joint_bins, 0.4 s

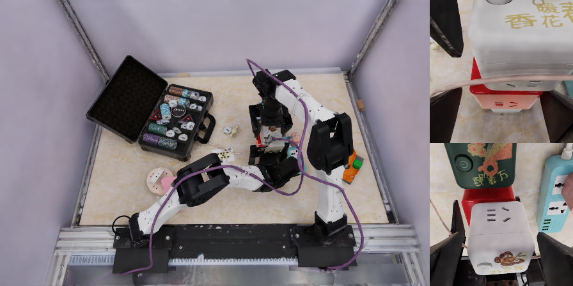R joints 24 120 109 -77 3 20, 347 -148 123, 3 -2 -100, 7 -100 2, 88. L joints -70 138 91 6 -71 -37, 325 -131 55, 97 9 -23, 9 -100 -4, 88. Camera -173 22 982, 49 3 -87, 0 -100 -4

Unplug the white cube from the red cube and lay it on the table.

128 127 128 128 128 128 244 128 128 128 129 127 128 128
